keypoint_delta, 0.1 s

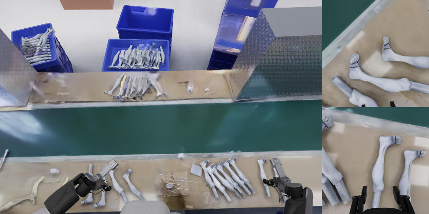R 647 1202 190, 9 93 35, 98 -15 13, 51. L -311 1225 167, 12 98 13, 74 0 -67, 50. Camera 1309, 1 87 49, 100 -1 0

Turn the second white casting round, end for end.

R500502498504499499495501498 L505501509479502457537501505
